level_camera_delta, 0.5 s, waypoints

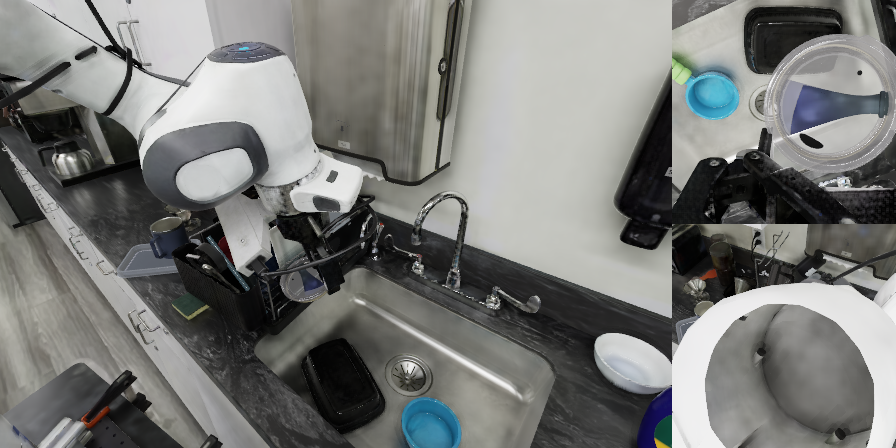R -36 348 428, 15 96 23, -43 -14 89, 82. Camera 605, -2 51 86, 100 4 0

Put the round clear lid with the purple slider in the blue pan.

R649691454493497486460
